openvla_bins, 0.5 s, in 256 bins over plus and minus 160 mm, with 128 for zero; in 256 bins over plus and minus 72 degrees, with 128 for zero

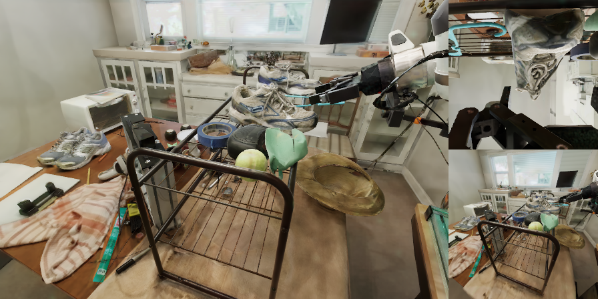R 231 -141 570, -80 13 59, -47 47 -75, 88. Camera 602, -1 -85 -52

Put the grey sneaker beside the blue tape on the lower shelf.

91 130 157 127 128 129 255
